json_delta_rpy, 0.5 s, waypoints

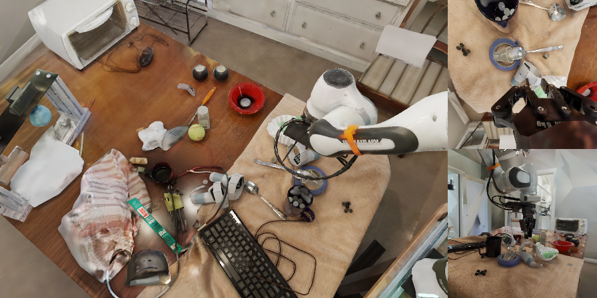R 572 14 122, 2 0 -100, 96 29 2, 37. Camera 359 546 1046, 35 -30 -89, -65 -76 0

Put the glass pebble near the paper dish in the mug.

{"arm": {"position": {"x": 107.1, "y": -180.3, "z": -45.1}, "rotation": {"roll": 0.3, "pitch": 1.3, "yaw": 3.1}, "grip": 0.40}}
